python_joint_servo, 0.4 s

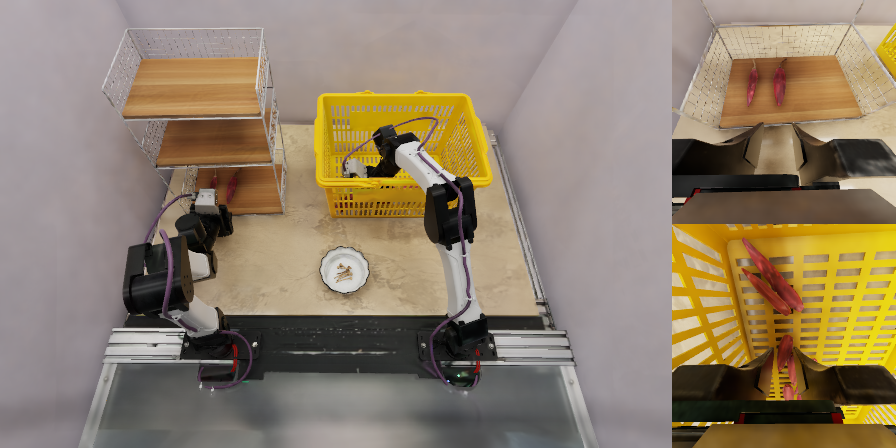R joints 20 136 118 -63 -23 -69, 448 -110 31, -1 41 -91, 100 0 -1, 34. L joints 14 90 17 56 15 4, 366 351 57, 95 -3 -30, -2 -100 2, 44. Camera -162 17 957, 48 -1 -88, 0 -100 1
right.servo_j([0.341, 2.382, 2.059, -1.098, -0.400, -1.206])
right.gripper.move(0.034)
left.servo_j([0.249, 1.568, 0.293, 0.976, 0.268, 0.065])
left.gripper.move(0.044)

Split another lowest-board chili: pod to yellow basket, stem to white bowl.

right.servo_j([0.341, 2.382, 2.055, -1.098, -0.402, -1.206])
right.gripper.move(0.035)
left.servo_j([0.218, 1.667, 0.386, 0.982, 0.239, 0.063])
left.gripper.move(0.045)
